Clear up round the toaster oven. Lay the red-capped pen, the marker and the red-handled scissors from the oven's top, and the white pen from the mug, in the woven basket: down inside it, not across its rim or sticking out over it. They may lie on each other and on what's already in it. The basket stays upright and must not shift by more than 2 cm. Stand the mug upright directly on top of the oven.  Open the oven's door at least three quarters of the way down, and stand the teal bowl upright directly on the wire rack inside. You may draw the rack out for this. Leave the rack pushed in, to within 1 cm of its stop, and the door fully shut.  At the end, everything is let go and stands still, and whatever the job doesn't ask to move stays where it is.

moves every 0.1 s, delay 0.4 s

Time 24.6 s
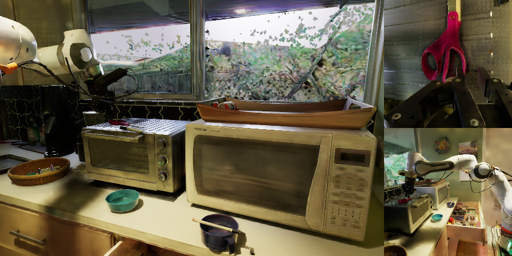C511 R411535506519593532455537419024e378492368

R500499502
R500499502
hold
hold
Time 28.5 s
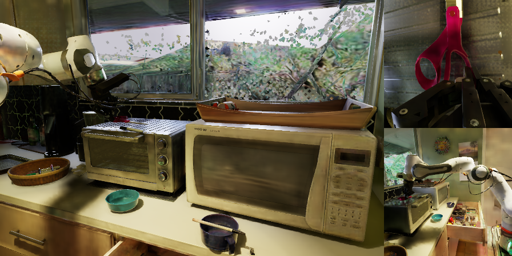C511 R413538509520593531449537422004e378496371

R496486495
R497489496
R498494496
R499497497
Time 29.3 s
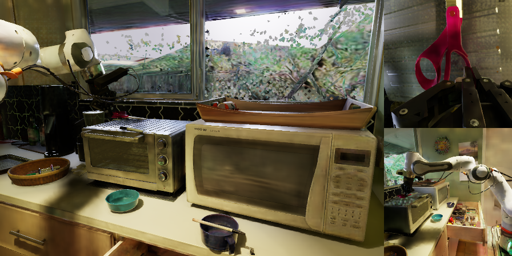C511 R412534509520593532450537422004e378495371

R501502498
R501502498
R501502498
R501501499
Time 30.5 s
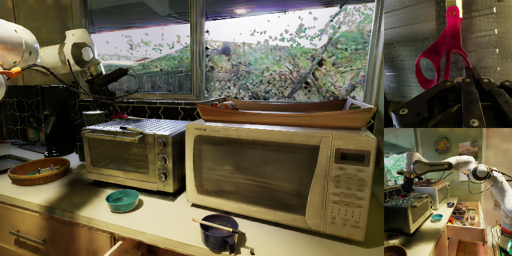C511 R411534508519593531451537421004e377495371

R450499509504502499496
R452499510504502499496
R455499510504503499496
R455499510504503498496
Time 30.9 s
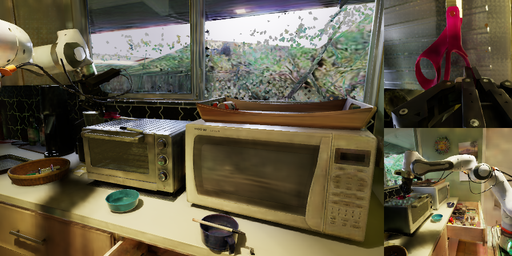C511 R399534509518593531451536421004e374493370

R455499511504503498496
R455499511504502498496
R454498512504502498496
R454498512504502498496
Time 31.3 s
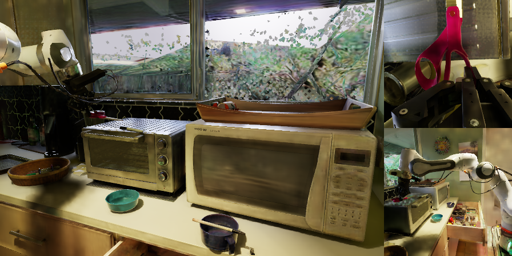C511 R384534511517593533451537421004e369492370

R454498513504503499496
R454499514504503499496
R453499515504503499496
R454500516504503499496
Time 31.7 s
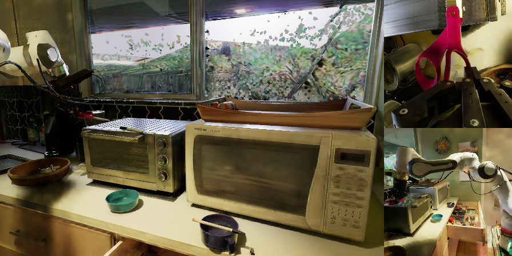C511 R369534513517592534451538422004e365492370

R454502518504503499496
R454503520503503500496
R455508520503503500496
R456512520503503500496
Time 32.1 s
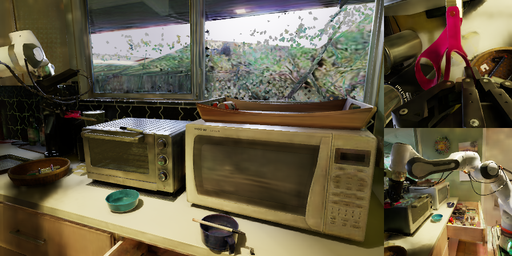C511 R355534513518591536451540423004e360492371

R459519520502503499496
R461523519502503499496
R464528519502504499496
R467532518501504499496
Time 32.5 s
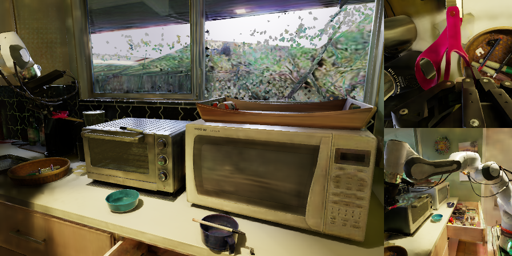C511 R340535515517591538451541423004e356494374

R470535518502504499496
R472538519502503499496
R473538519502503500496
R473539519503503500496
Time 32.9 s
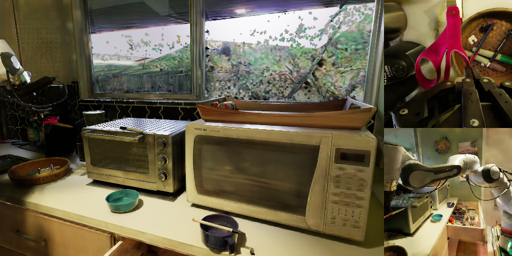C511 R329544516517591537451541423004e352498377

R472539520503503500496
R472539519503502499496
R471540519503502499496
R471540519503502499496
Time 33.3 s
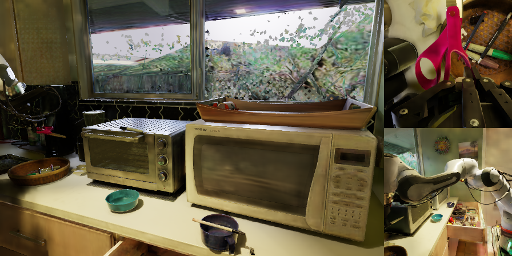C511 R320557517517592535451538422004e348503381

R471540520504503499496
R472541520504503499496
R473542520503503499496
R476540519503502499496
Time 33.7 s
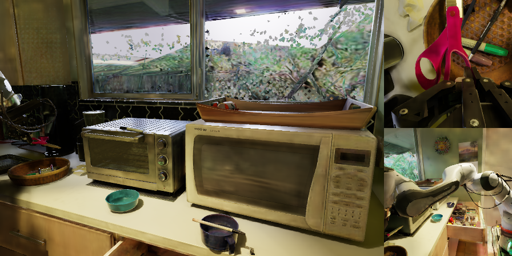C511 R313568518517593533451537421004e345508383

R481539519503502499496
R486536518503502499496
R490526517503503499496
R493523517504503499496
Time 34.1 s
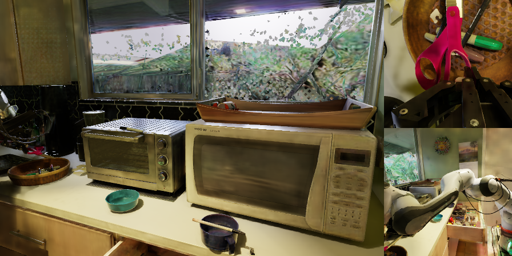C511 R306582519518593531451536420004e341516387

R494520516504503499496
R494519514504503499496
R494517514503502499496
R495515513504502498496
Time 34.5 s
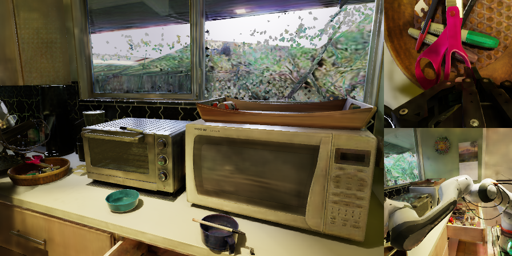C511 R304590520518594530451535420004e339521389

R495516512503502499496
R495518511503502499496
R495519511503502499496
R495519511503502499496
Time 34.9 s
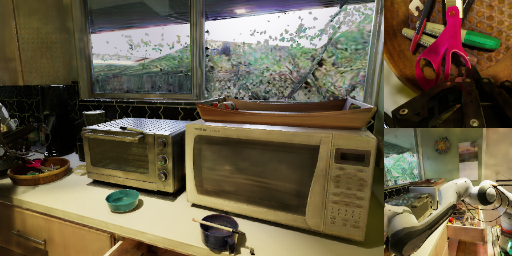C511 R304593520519594530451535420004e338524390

R494517511503502499496
R494514511503502500496
R494511511503502500496
R494509511503502500496
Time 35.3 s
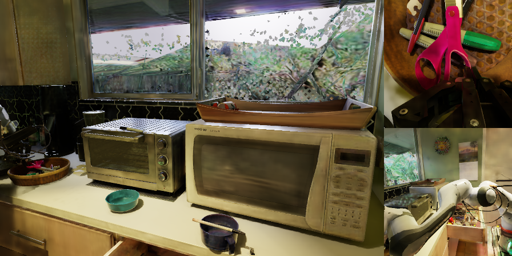C511 R304596520519594529452535420004e338526390

R494508511503502500497
R493508510503502500516
R495507509503502499516
R497502509503502499516
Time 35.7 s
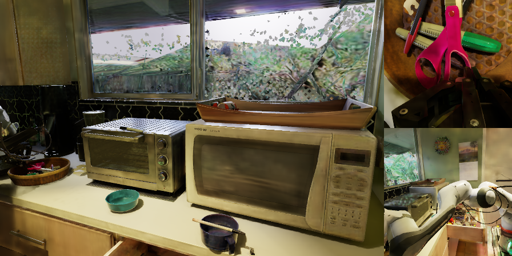C511 R304597521519594529451535420004e337527391

R501495509503502500506
R504491507
R506492504
R505493503
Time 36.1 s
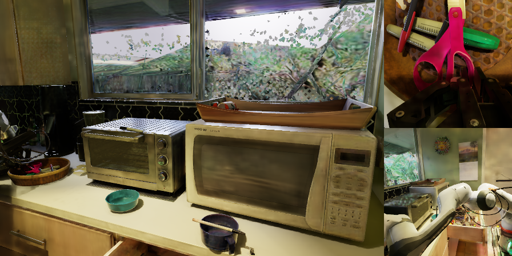C511 R301602522520593530451536420020e336530391

R503494501
R502496500
R502498498
R502499498
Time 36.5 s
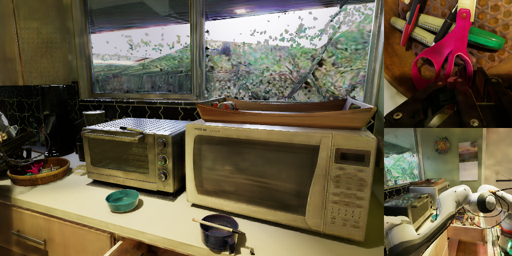C511 R302600523520593531450537422021e335532391

R501499498
R500499497
R500499498
R500499498
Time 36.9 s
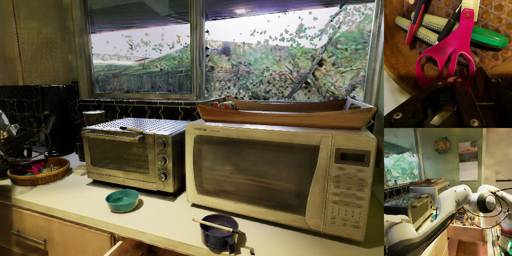C511 R302600524520593532450537422021e335532392

R499499498
R499499498
R499499498
R500499498
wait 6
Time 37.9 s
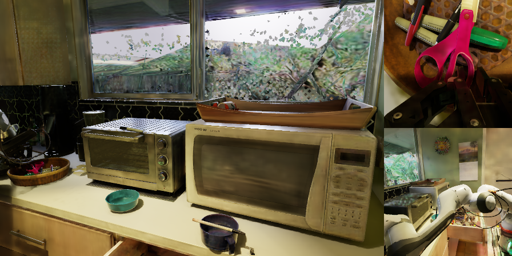C511 R302599524520593531450537422021e336532392

hold
hold
hold
hold
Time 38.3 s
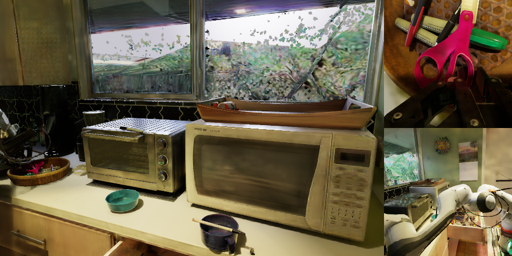C511 R303599523520593531450537422021e336532391

hold
hold
R498487499
R497474497
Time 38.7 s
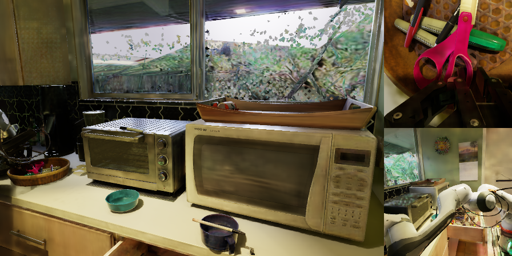C511 R303599523520593531450537422021e336531391

R501462493
R505455489
R514455485
R522458483498500501500
R533459479497500502500
R542458475496500502500
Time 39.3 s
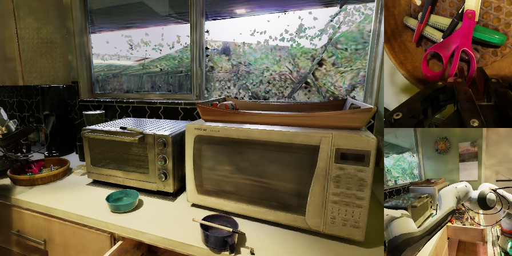C511 R302591523520592533450538422021e337526390

R546455473495500503500
R547453471495499503500
R546452470495499503500
R545453470495499503500
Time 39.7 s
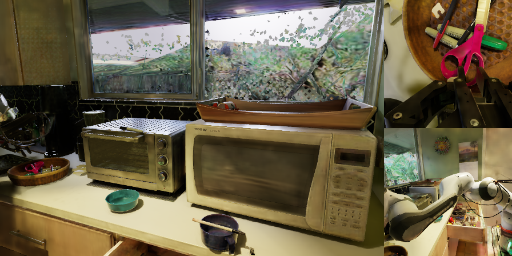C511 R310577520520592533449538423021e342514386

R545454470495498503500
R545454471495498503500
R547457473495498504505
R549459474495498504505
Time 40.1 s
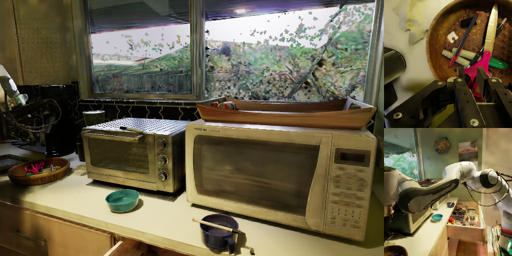C511 R326561514518594530447535423021e351501379

R546467477496498504505
R542473481497498504500
R536479483497498504500
R535483485497498504500
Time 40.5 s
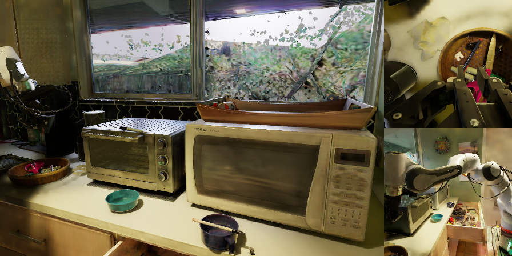C511 R341547506517595527446532422026e357492371

R536485486497498504500
R537485487497498505500
R539487487498498505500
R540488488498498505500
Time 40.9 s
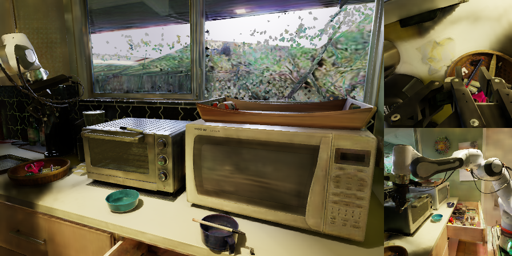C511 R356539501516596525445529422026e361487365

R540490488498498504500
R541491489498498504500
R541492490498498504500
R541493490499498504500
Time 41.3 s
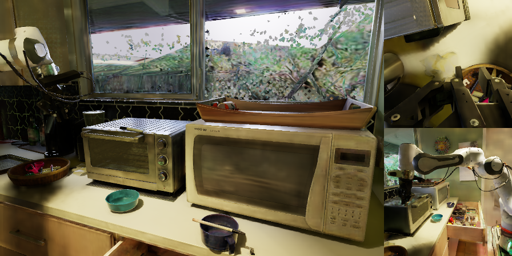C511 R369535497515596522444527422026e365485362

R542493491499497505500
R542493490499497505500
R542492491499498505500
R542492491499498504505
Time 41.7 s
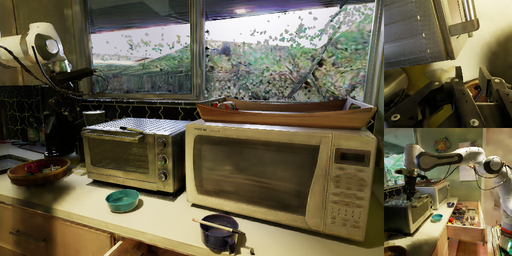C511 R384533492514597520443524421026e368484359

R542491492499498504505
R541490494500497505500
R541489495500497505500
R542488497500497505500
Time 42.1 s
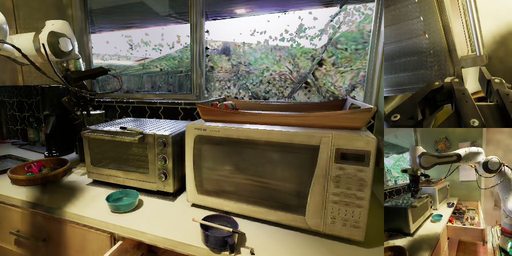C511 R397533488512598518442522421027e371483358

R542488498500497505500
R542489500500497505500
R543491503501497506500
R544492505501497506500
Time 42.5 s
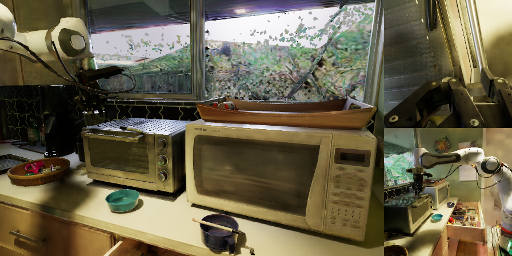C511 R412532482512598515442519421032e375483356

R543494507501497506500
R540495508501497506500
R531497511502497506500
R524502513501497506504
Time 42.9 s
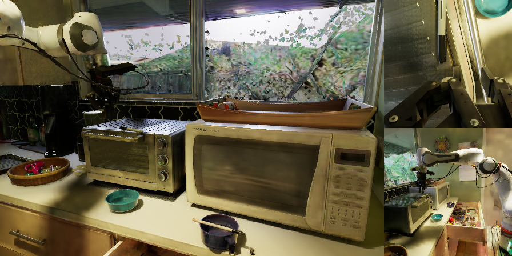C511 R424530478511599513441517421032e378484357

R518505513501497506500
R515507514501497505500
R513506514501497505500
R512505513501497504500
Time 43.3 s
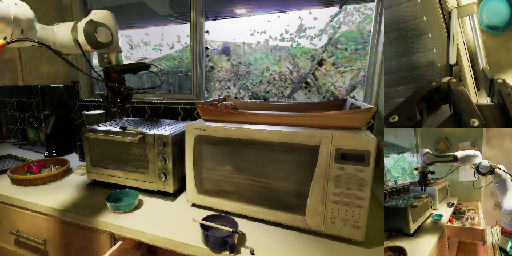C511 R435529475509599512440515421032e383488359

R510503513502497504500
R507504513502497504500
R505505513502497504500
R503506513501497504500
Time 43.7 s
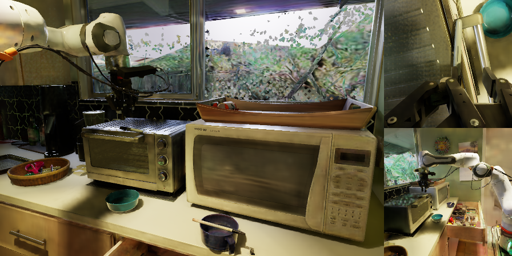C511 R439532475507599509440512421036e385490362

R503505513502497504500
R503502513502497503500
R502500513502497503500
R502498513503497503500
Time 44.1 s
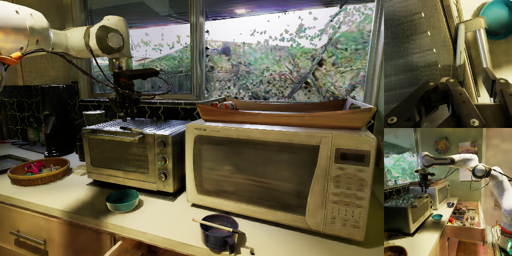C511 R440535475506600508440510421036e387492363

R501498513503497503500
R501498513503497502500
R502497512503497502500
R503493511503498501500
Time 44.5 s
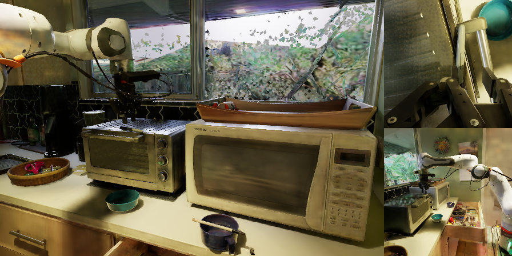C511 R440535475505600508440509421036e387493364

R504487508503499500500
R504484506503500499500
R502485503503501499500
R501491501
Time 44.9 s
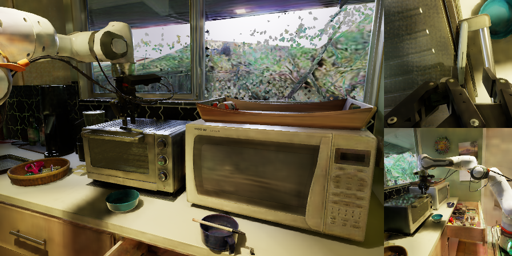C511 R440539477502600507442507419036e388495365

R500497499
R500501498
R500502497
R500502498
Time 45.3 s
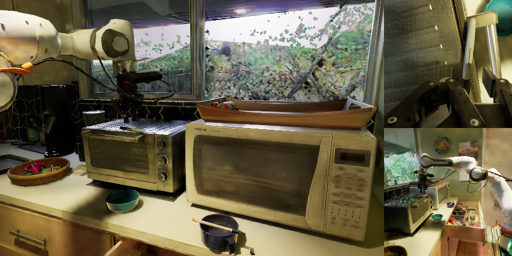C511 R440535479502599511442510419036e389497367

R499502498
R499502498
R499502498
R499501498
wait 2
R500498499
R500498499
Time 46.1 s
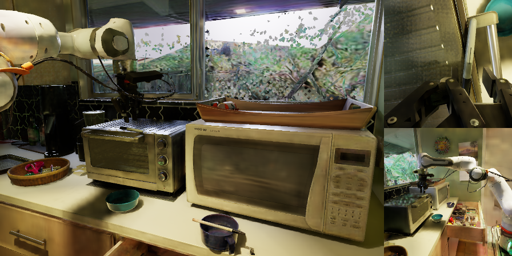C511 R441535479502599510442510419036e389497367

hold
hold
hold
hold
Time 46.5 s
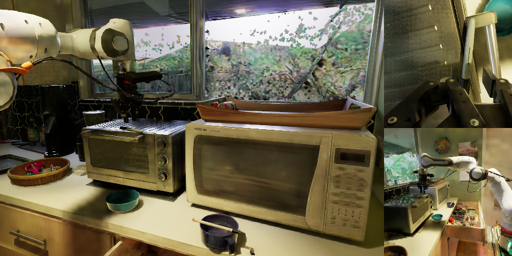C511 R440535478502599510442509419036e389496367

hold
hold
hold
hold
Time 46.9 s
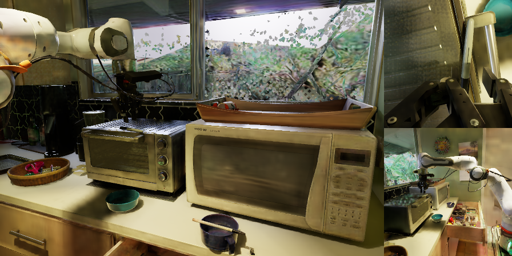C511 R440535478503599510441510420036e388496366

R498506504501501505500
R496513507502503511500
R496523508500503512493
R498531508498503511493
R498525507497502508495
R497517507498501505500
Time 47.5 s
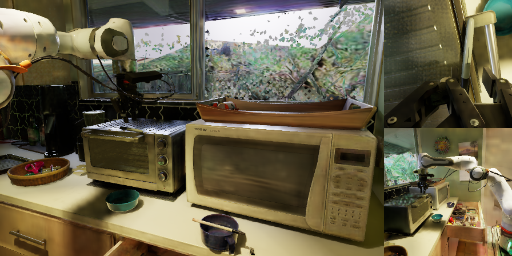C511 R439536479498599512440508421035e389497367

R497508507499500504500
R497503506
R497503505
R498503505500500502472
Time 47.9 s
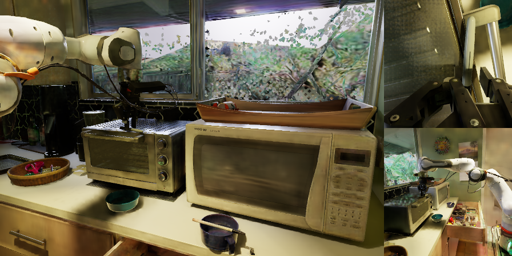C511 R439544479492599510438503422029e391499367

R498503504500500502472
R498503504500500502474
R498504504499500502484
R498504503499499502489
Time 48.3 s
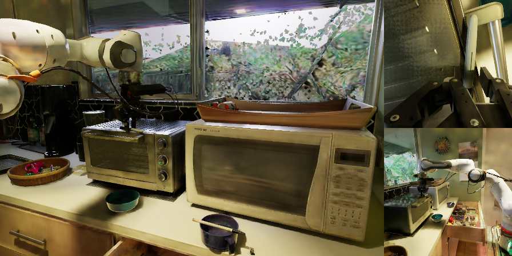C511 R439544480492599510437503422021e391499368

R498504503499499502489
R499504503499499502489
R500504503
R500504503
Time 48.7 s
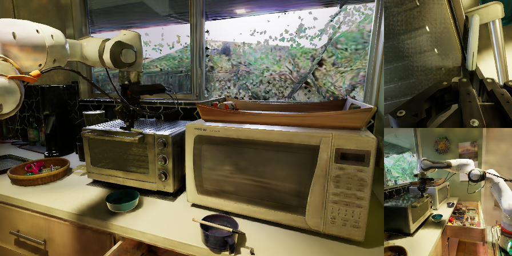C511 R439544480491599510437503422011e392500368

R501504503
R501504502
R501504502
R501504502
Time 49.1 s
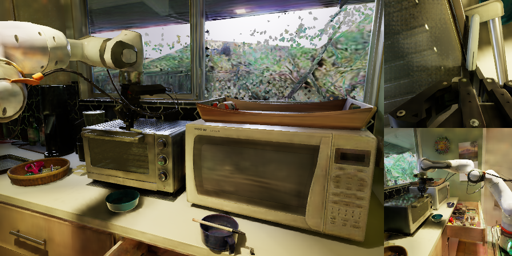C511 R439544480489599510438501422011e392501369

R501504501
R501504501
R499494497
R498483494500500498490
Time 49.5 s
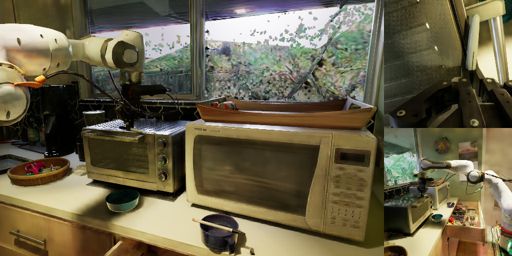C511 R438544481489599510438501422011e393502370

R497478493
R497474492
R499476492
R500480493
R500484494
R500486494
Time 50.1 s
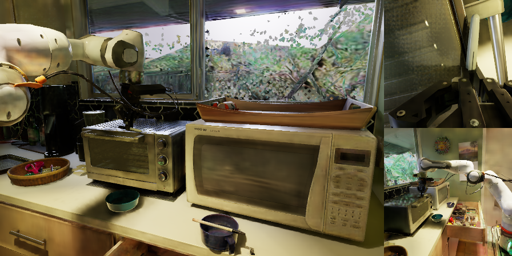C511 R438543480488599510438500421011e393502370

R500487494
R500488494
R500490495
R500494496
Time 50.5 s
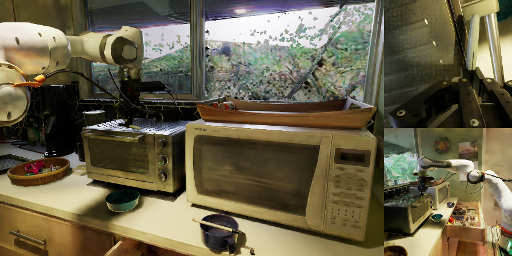C511 R438541480488599510438501421011e392502370

R500498497
R501502498
R501504499
R501504499
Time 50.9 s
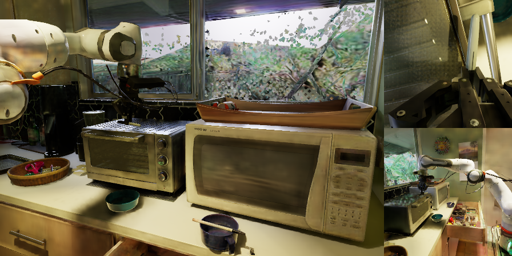C511 R437537479490599510438502422011e392501369

R500503499
hold
hold
hold
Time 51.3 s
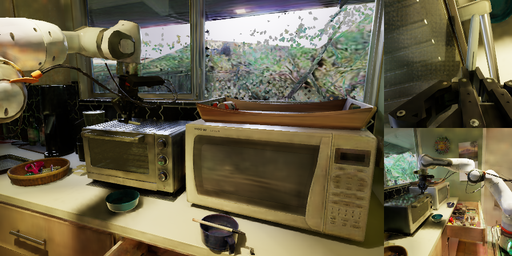C511 R438537479490599510438502422011e392501369

hold
hold
hold
hold
